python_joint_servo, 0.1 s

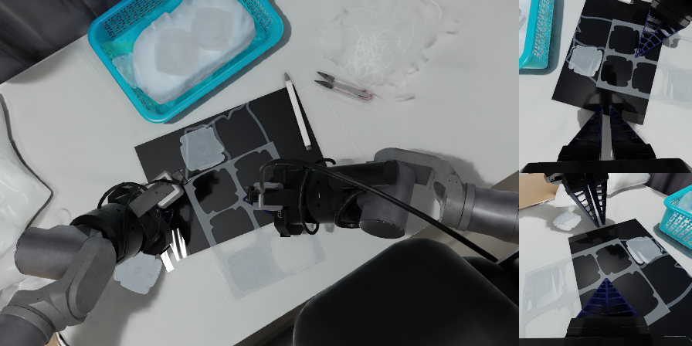R joints -1 -30 40 -109 -34 36 -114, 281 0 13, 42 66 -62, 84 -54 0, 0. L joints -62 60 -86 -94 -85 -33 -44, 344 121 35, 4 -49 -87, -99 -10 1, 15. Camera 213 23 1243, 8 -5 -100, -55 -83 0
right.servo_j([-0.020, -0.519, 0.701, -1.897, -0.585, 0.629, -1.986])
right.gripper.move(0.000)
left.servo_j([-1.089, 1.051, -1.505, -1.636, -1.483, -0.576, -0.776])
left.gripper.move(0.015)

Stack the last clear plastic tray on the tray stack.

left.servo_j([-1.165, 0.799, -1.422, -1.306, -1.317, -0.773, -0.458])
